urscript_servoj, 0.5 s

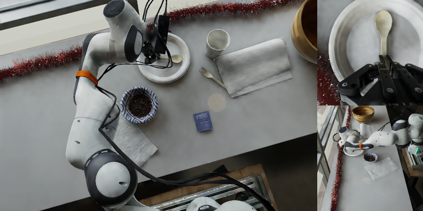R joints -124 -83 104 -87 61 106 -89, 653 -8 17, -14 -32 -94, -92 39 0, 10. Camera 293 87 928, 17 -4 -98, -28 -96 -1
servoj([-2.1579, -1.4458, 1.8164, -1.5098, 1.0637, 1.8423, -1.5484])
rq_move(227)

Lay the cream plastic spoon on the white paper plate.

servoj([-2.1784, -1.4212, 1.8477, -1.5046, 1.0630, 1.8594, -1.5473])
rq_move(132)
